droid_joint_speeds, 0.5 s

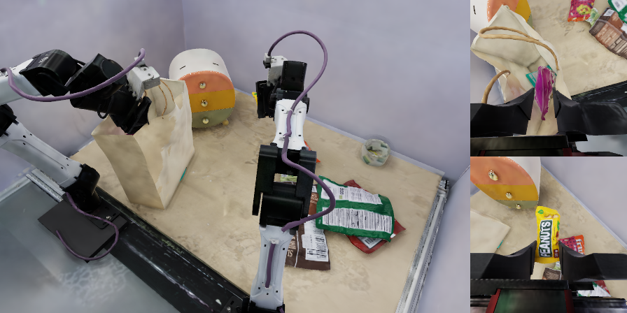R joints 25 113 103 -23 -22 -11, 477 -16 234, 54 67 -51, 76 -64 -4, 46. L joints -57 56 75 -70 -35 -23, 182 184 291, 75 -12 -65, -29 -94 -16, 39. Camera -184 -364 819, 56 39 -73, 58 -82 0

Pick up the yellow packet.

[0.00, -0.03, 0.03, -0.01, 0.00, 0.00, 0.60, 0.01, 0.00, 0.01, 0.00, 0.00, 0.00, 0.54]
